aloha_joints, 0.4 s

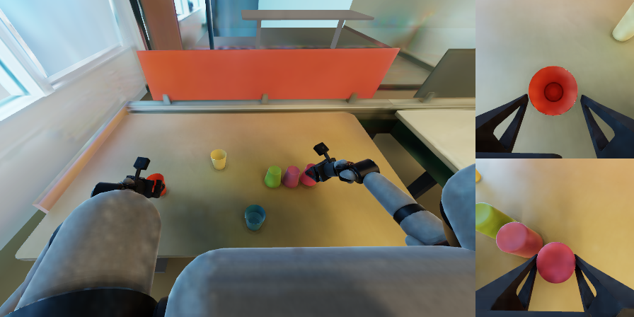R joints -4 39 -9 -94 16 34 -28, 577 -275 78, 58 33 -74, 50 -87 1, 60. L joints 15 46 14 -105 27 40 -22, 505 403 77, 65 -12 -75, -19 -98 0, 88. Torso joints 698. Base. Camera 64 61 683, 70 -1 -72, -1 -100 0
[0.260, 0.803, 0.242, -1.840, 0.472, 0.704, -0.381, 0.98, -0.074, 0.687, -0.162, -1.633, 0.281, 0.590, -0.497, 0.67, 0.698, 0.000, 0.000, 0.000]

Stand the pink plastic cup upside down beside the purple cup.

[0.183, 0.756, 0.179, -1.735, 0.426, 0.657, -0.381, 0.94, -0.071, 0.674, -0.165, -1.611, 0.269, 0.572, -0.495, 0.84, 0.698, 0.000, 0.000, 0.000]
